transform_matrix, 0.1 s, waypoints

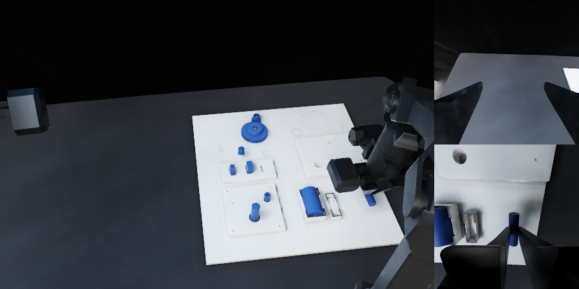R 268 -377 46, 5 0 -100, 0 -100 0, 10. L 352 254 274, 76 1 -65, 2 -100 0, 86. Camera -117 -21 701, 64 -9 -76, -15 -99 -1
right matrix: 0.999 -0.003 0.046 0.268 -0.003 -1.000 -0.003 -0.377 0.046 0.003 -0.999 0.046; gripper: 0.010
left matrix: 0.646 0.018 0.763 0.352 0.012 -1.000 0.013 0.254 0.764 0.001 -0.646 0.274; gripper: 0.086

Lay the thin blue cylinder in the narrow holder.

right matrix: 0.997 -0.021 0.072 0.261 -0.021 -1.000 -0.001 -0.308 0.072 -0.001 -0.997 0.046; gripper: 0.006
left matrix: 0.644 0.019 0.765 0.352 0.013 -1.000 0.014 0.254 0.765 0.001 -0.644 0.275
